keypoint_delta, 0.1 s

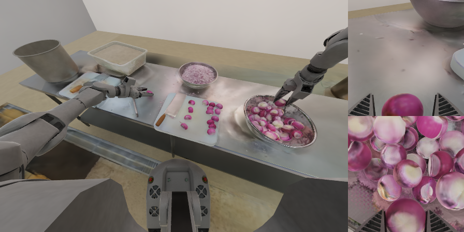R 649 490 452, 22 97 11, -85 14 50, 50. L -202 574 644, 61 54 58, 69 0 -72, 77. Base. Head 0 54. Camera 626, -1 81 58, 100 1 0

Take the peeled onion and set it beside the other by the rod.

R499489498496500504505499498 L499491499502500496496500503 B500500500
